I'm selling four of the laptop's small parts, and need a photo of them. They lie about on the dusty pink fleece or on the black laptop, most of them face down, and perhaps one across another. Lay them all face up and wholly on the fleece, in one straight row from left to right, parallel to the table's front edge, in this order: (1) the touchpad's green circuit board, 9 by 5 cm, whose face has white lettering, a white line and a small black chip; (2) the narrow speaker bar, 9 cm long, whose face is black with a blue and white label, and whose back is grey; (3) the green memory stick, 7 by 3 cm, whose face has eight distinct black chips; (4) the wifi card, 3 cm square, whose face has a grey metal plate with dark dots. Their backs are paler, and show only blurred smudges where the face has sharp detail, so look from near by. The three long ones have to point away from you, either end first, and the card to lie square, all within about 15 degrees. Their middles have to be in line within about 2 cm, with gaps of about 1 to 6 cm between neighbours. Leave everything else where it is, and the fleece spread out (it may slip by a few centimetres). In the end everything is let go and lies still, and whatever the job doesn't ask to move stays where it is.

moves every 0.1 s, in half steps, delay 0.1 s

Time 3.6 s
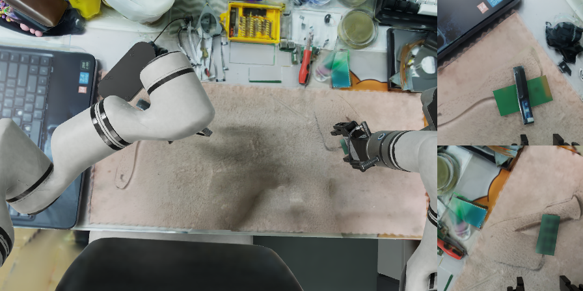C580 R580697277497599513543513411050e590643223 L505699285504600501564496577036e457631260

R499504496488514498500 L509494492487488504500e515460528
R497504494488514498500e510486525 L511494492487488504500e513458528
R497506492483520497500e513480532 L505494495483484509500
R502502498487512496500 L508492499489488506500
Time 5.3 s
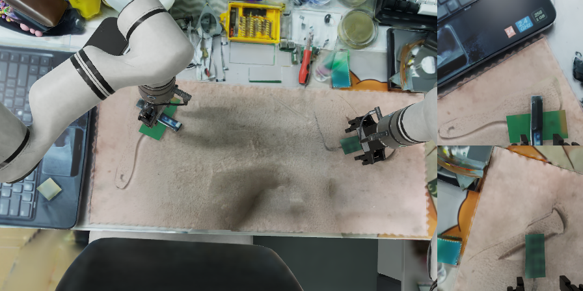C580 R590703280500600500529500404050e596636231 L492704293499600493552506585036e451624267

R526516510 L463520520506500499500
R515510506 L478514512
R513512506 L485512508502498502500e483494505
R515516506 L485516510504498501500e480496503
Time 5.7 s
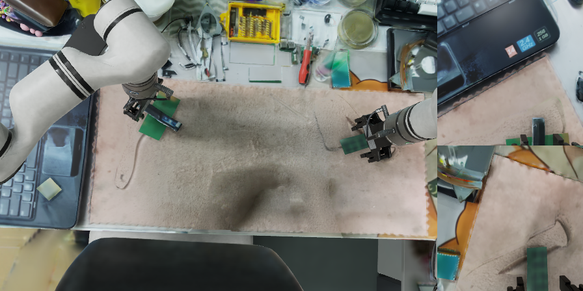C580 R594706281500600500529501404050e597635230 L487707296500600495552504585036e446626266

R515518504 L484516511506500501500
R511516504 L489516506
R506516501 L494516501504498499500
R502516500 L496516501
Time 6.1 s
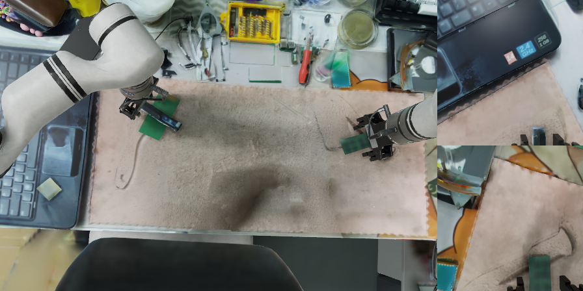C580 R596709282500600501529501404050e597636230 L484710298500600499551501586036e444626266

R500512500 L500512498
R500510500 L500510500
R500512500 L500512498e495494505
R500512500 L500512498e493492505
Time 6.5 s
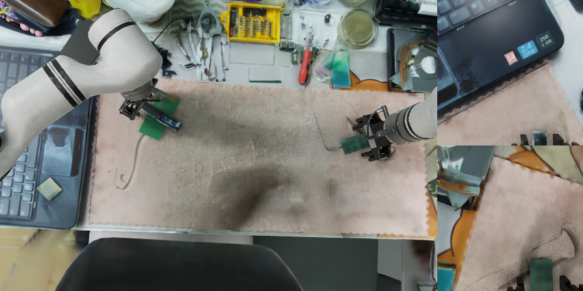C580 R596711282500600501529501404050e597636230 L485712297500600499551501586036e443627265

R500508498 L498506502
R500506498 L498506502
R500508498 L500506500
R500506500 L500504498
